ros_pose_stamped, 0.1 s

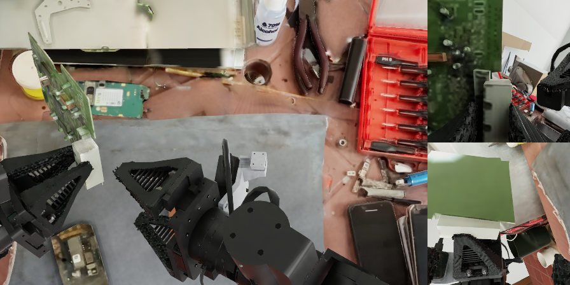R 271 87 196, 49 78 -38, -40 -18 -90, 90. L 307 152 207, 59 -80 12, -78 -53 34, 25. Camera 129 60 872, 29 -8 -95, -2 -100 8
right_pose: {position: {x: 0.2710, y: 0.0870, z: 0.1965}, orientation: {x: -0.764, y: 0.327, z: -0.086, w: 0.550}}
right_gripper: {position: 0.0896}
left_pose: {position: {x: 0.3072, y: 0.1522, z: 0.2071}, orientation: {x: 0.637, y: -0.188, z: 0.598, w: 0.447}}
left_gripper: {position: 0.0252}

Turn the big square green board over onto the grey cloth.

right_pose: {position: {x: 0.2731, y: 0.0971, z: 0.2099}, orientation: {x: -0.726, y: 0.322, z: -0.064, w: 0.604}}
left_pose: {position: {x: 0.3071, y: 0.1520, z: 0.2072}, orientation: {x: 0.637, y: -0.188, z: 0.598, w: 0.447}}
left_gripper: {position: 0.0000}
